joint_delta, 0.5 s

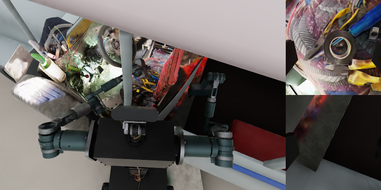R joints -70 74 100 -112 18 133 -5, 433 -406 137, 3 2 -100, 4 -100 -2, 80. L joints -135 -109 144 -52 -16 59 19, 670 -41 112, 46 -35 -82, -88 -33 -35, 80. Camera -170 -35 1263, 47 2 -88, 5 -100 1

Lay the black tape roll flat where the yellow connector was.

L507503536537502443457501
